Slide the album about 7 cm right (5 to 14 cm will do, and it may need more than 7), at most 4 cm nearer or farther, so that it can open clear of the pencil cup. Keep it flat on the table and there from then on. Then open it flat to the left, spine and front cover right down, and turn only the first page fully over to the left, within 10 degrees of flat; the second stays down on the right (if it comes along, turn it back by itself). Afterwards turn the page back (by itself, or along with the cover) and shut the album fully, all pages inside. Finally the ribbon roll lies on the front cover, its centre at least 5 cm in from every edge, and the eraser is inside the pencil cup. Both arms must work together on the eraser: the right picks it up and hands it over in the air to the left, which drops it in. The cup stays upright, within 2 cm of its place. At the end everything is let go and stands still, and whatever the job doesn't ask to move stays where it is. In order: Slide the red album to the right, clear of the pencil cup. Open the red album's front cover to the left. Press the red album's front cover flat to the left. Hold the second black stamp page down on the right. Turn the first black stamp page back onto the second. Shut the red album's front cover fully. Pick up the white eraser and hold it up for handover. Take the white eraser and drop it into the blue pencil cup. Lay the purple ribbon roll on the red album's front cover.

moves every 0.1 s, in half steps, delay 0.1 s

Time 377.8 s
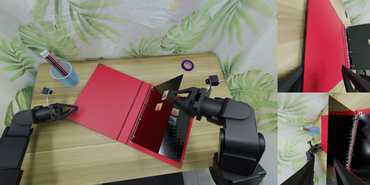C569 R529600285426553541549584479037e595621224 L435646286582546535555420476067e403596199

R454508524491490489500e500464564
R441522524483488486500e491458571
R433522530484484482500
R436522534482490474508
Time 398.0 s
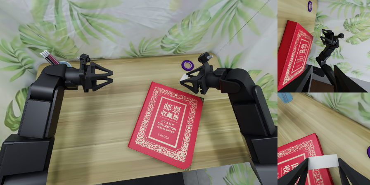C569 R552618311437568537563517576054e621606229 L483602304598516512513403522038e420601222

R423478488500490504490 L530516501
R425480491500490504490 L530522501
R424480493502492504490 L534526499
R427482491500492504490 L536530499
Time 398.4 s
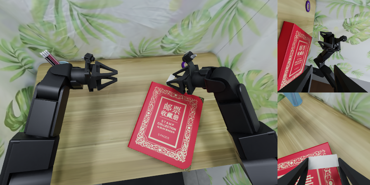C569 R535616309433567531558521579054e611608234 L488602305598515512512403521038e423602223

R425480489500490504490e467496531 L536532498
R425480491500492504490e469492533 L532530497
R433482491500492504490 L528530497
R438484492500492504490 L525530494
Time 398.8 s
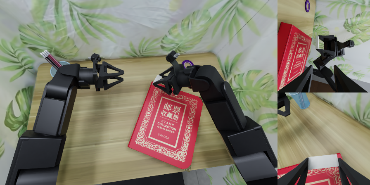C569 R521614307430567526553523582054e604609239 L493604306598515512512403520038e425603225

R452490495500494502490 L521528494
R466494501 L517528494
R476496502498500502490 L513528493
R478494500e496488516 L513526491
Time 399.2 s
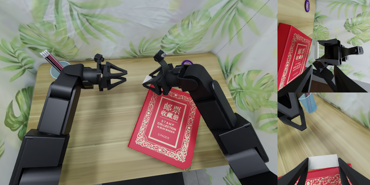C569 R512612305428566524550524583054e599609242 L495605306598515512512403520038e427604225

R482494500500498502490e502484516 L511526491
R488494501 L513526491
R495498506 L513526491
R492498503498500500490 L513526491
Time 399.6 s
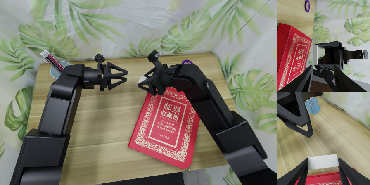C569 R508612305428565522548525584054e597608244 L495605306598515512512403520038e427604225

R490496501 L511526491
R488492503 L511526491
R494496501e503490508 L507520493
R500496504e507490509 L502510496
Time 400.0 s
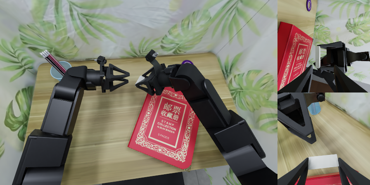C569 R506612305427565522548526584054e596607245 L497608305598516511513403522038e428605225

R506498505 L500504498
R511498507 L500504498
R511498507 L502504498
R511498507 L502504498
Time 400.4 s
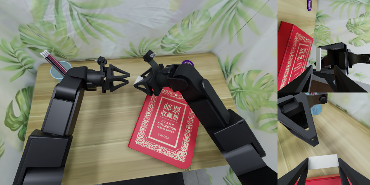C569 R505611304427565521547526584054e596607246 L497608305598516511513403522038e428605225

R508498505
R504498502
hold
hold
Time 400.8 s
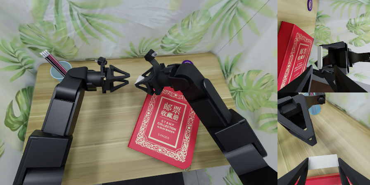C569 R506611305428565522548525584054e597606246 L497608305598516511513403522038e429605225

L518502502
L530506503
L536504499
L522504500
L514502501
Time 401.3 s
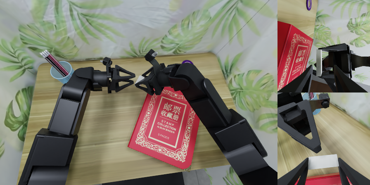C569 R506611305428565522548525584054e597606246 L502609305598516511513403522038e431606226

L514502501
L516502500
L516502500
L514502501
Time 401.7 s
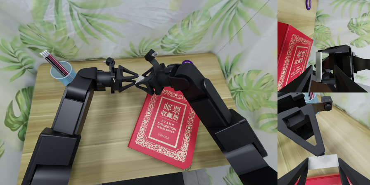C569 R506611305428565522548525584054e597606246 L505610306598516511513403522038e433607227

L516502502
L512502501
L504502500500500500461
L498502502500500500462
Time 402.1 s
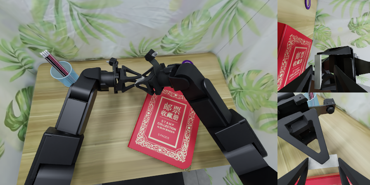C569 R506611305428565522548525584054e597606246 L508610306598516511513403522031e434607227

L498500502500500500477
R500504498 L498492502502500498492
R500504498 L498490502502500498492
R500504498 L498492502500500500492
L498494502
L498494502
L498494502
L498496502
L498496502
L498496502
L500496502
L500496502
L500496502
L500496502
L500496502
L500496502
L500496502
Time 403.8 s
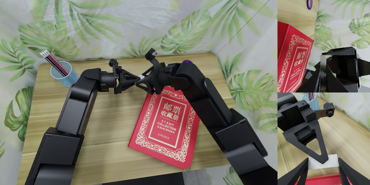C569 R506611305427565522548525584054e597606246 L508611306598516511513404523008e434607227

R500500500500498500522
R500500500500498500522
R500502500500500500516
L500506496
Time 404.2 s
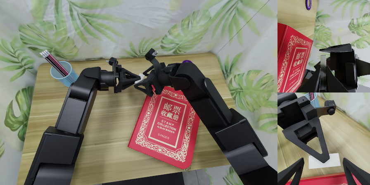C569 R506611305427565522548525584074e597606246 L508610306598516511513403522008e434607228

L500508496
L500508496
L500506496
R529498493 L500506498
R558494486 L500506498
R549494489 L500506498
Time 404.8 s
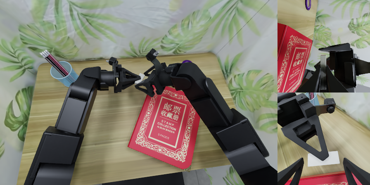C569 R511611304428566521548525584074e600606245 L508610306598516511513403522008e434607227

R548500507502510498500 L488502497502496504493
R549500515504516498500 L478500496503494508493
R564504522506520497500 L473496493505494513493
R574510529505524494506 L460492498508490517493
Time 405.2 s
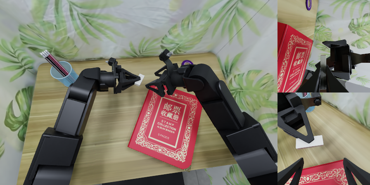C569 R521612307432567529556522580074e607606241 L506610306597520514516404521008e432607226

R567510533505524494506e534496481 L456488498510488519493
R561510532506524497500e530496483 L452488495510488521493
R565512534507526495500 L452490497512488521493
R565514532505524494500 L456490502512488521493
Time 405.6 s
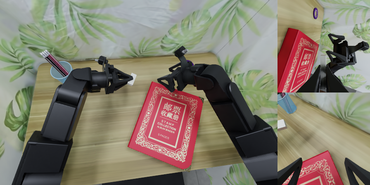C569 R535614315441568543571517568080e613605238 L498608306592532524528406517008e426604223

R563512532505524494500 L458494502510488521493
R542508522502516496500 L472496501507492513493
R542512520502516496506 L474500501507492515493e489498491
R553514529504522496506 L469504507508488519493
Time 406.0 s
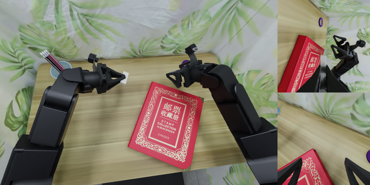C569 R543615320450568553579512560082e616604236 L492608306585541532538409515008e421602221

R569520535503526494500 L463498506510488519493
R575522537503526492500 L455502510510488523493
R571520537503526494500 L457504510510488523493
R571520537503526494500 L463502508510488521493
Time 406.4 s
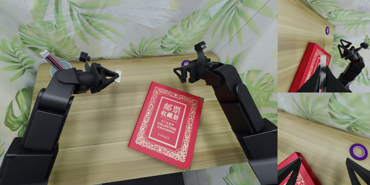C569 R556618328463568563589507545085e617604235 L484609308576550542549414513008e419601220

R544516520500516496500 L480496504507494513493
R542522520500514496505 L478498504507494515493
R549528531502518496505 L469502509508490521493
R563540538500524496500e490508499 L463500508510488521493
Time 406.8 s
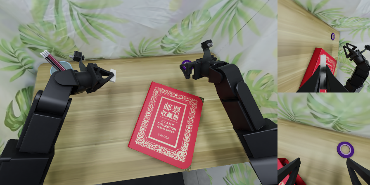C569 R565622334472568568594504534089e618604235 L479610310567555549557419513008e416600219

R544526526500516496500e490508499 L475496508507492515493
R526534523500510500500 L477498506507494515493
R519546530502508500500 L471500509508490519493
R529562535498512500500 L461498510510488521493
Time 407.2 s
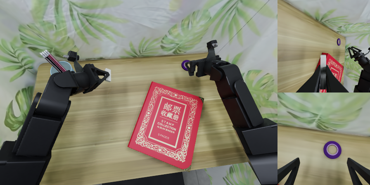C569 R574629340481567572597501525089e617604235 L474611311557560556564425514008e414598218

R522544522498508500500 L475494508509494515493
R514536525500506500500 L473496507508492519493
R513538535504506498500 L458496514512486525493
R511542529498506498500 L465492511508490521493
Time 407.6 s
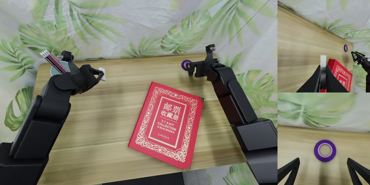C569 R580638345486566574598499519089e615605236 L468612312544563564573433516008e413597217

R503526510 L460490514512488523493
R491504505 L454488520515484530493e496492502
R485492505 L448492517515484532493e494492501
R485492505 L450496515515484530493
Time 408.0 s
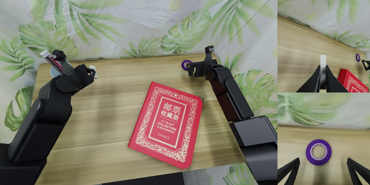C569 R583642346488568572599499517089e614604238 L459612316525564573582446519008e411596217

R485492505 L448502513513484531493
R485492505 L447500513511482531493
R485494505 L446500515513482531493
R490496503 L446498519513482531493
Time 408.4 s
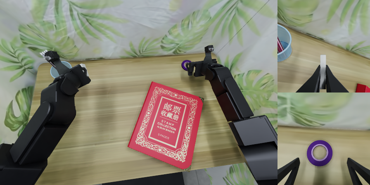C569 R581641346487568572598499518089e613604238 L450613318501559581589462526008e411595217

R496498502 L440500518511480533493
L440500520513480533493
L440498520513482531493
L442502518511482529493
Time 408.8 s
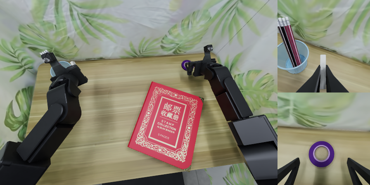C569 R581641347487568572598499518089e613604239 L439614320478548585591480535008e411594218

L464500515506488519493
L470498515504490517493
L472490517510488519493
L474494518508490517493e515508511
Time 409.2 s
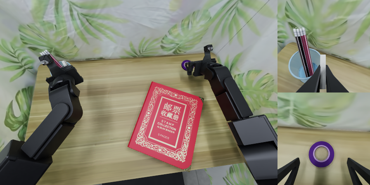C569 R581641347487568572598499518089e613604239 L431615321466541584590489542008e411594219

L485498515505494513493
L485504511503492508493
L481500508505492511493
L485502509503494510493
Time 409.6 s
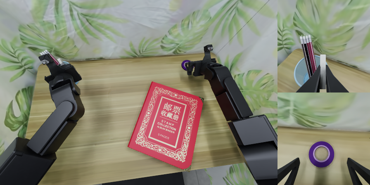C569 R581641347487568573598499518089e613604239 L427614323457533584588496547008e413595220

L485500509503494508493
L487502509503494508493
L493502507503496506493
L499500506
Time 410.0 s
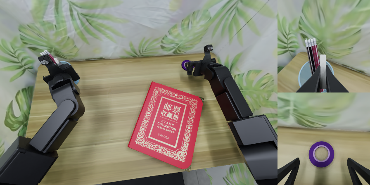C569 R581641347487568573598499518089e613604239 L424614324453529583587499550008e414596221

L502498504
L504498504
L504498504
L504498504
L502498504
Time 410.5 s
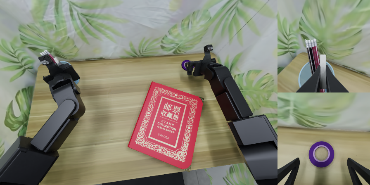C569 R581641347487568573598499518089e613604239 L424614324452529583587499550008e414596221

hold
hold
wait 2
R495520512 L499512508
R490540523 L495526512
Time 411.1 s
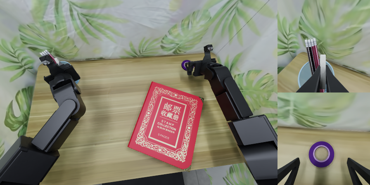C569 R580641348487566574598499519089e612604240 L424615325452528584587500549008e415597221

R486556523 L493536509
R490558519 L487536505
R499546508 L488526499
R506534501 L491520493
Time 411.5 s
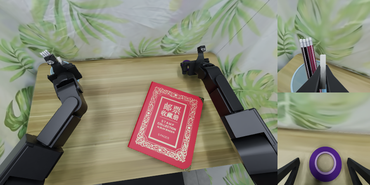C569 R577649352487567573598499519089e607603244 L424618328452527584587500549008e417598222

R506524497 L495514493
R502520498 L495514493
R500514498 L495514493
R500510498 L497510494
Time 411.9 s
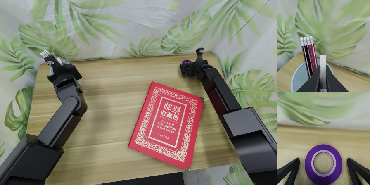C569 R578653352487567573598499518089e606603244 L424620327452528583587500550008e417598222

R500506498500500500469 L498506496498500500521
R500506498500500500469 L498500500500500500521
R500506498498500500483 L498498500500500500516
R500506498498500500492
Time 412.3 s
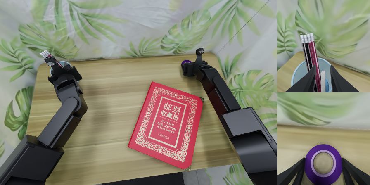C569 R578653352487567573598499518067e606603244 L424620327452528583587500550027e417598222

R500506498500500500492
R500506498498500500492
R500506496
R501476494
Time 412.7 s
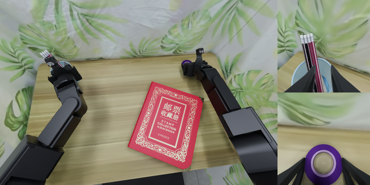C569 R578653352487567573598499518067e607603244 L424620327452528583587500550027e417598222

R501448492
R500418496506500503490 L507496491
R511410495508500503490 L514492479
R515414491 L521488474
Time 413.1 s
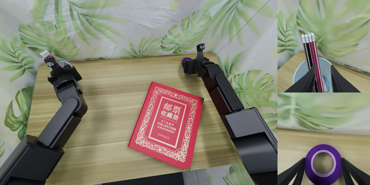C569 R576642351487568572598499519067e609603243 L424620326452529582586499551027e417599221

R506424475 L526484458
R494434457 L529482447
R487446450 L537482449
R483464444 L537482453
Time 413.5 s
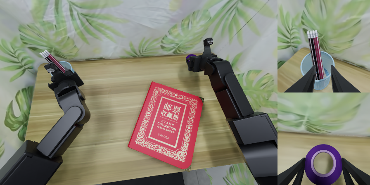C569 R575631346487568572598499519067e612604240 L428617318451529582586499552027e415599218

R484474436 L534480455
R481488426 L533482453
R491490453e504524462 L523490472e499510486
R490486457e501522464 L518494482e503514486
